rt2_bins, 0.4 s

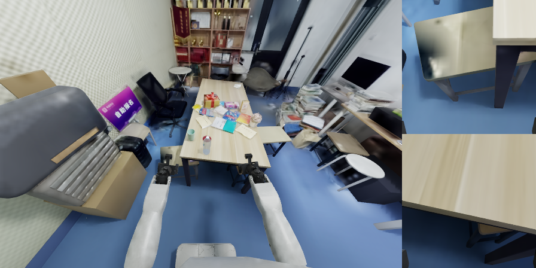R 592 -281 132, 77 -7 -63, 4 -99 15, 89. L 587 278 129, 77 5 -64, -4 -99 -13, 89. Base. Camera 156 59 875, 71 -1 -70, 0 -100 1

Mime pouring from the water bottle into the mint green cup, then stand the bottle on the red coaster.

0 128 128 128 128 128 128 2 128 128 128 128 128 128 3 144 129 133
